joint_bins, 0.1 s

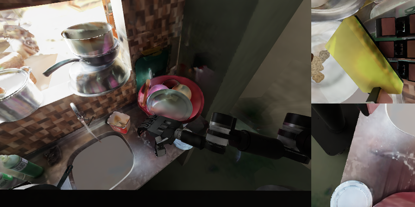R joints -46 80 16 -103 8 45 41, 407 -1 192, -37 76 -54, 83 0 -56, 112, tips -37 85 167, 54 203 221, 53 231 197, 52 250 165. L joints 129 67 121 97 121 -82 51, 199 527 162, 88 -40 -26, -40 -91 7, 20, tips -19 -100 155, -33 -123 142, -41 -137 114, -39 -154 87. Torso joints 121. Base. Camera 113 -1 862, 66 1 -75, 1 -100 -1

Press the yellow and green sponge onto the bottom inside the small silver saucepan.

128 128 128 128 128 128 128 244 128 128 128 128 128 128 128 128 128 128 128 128 130 128 127 131 128 129 129 40 128 128 128 128 128 128 128 128 128 128 128 128 128 128 128 128
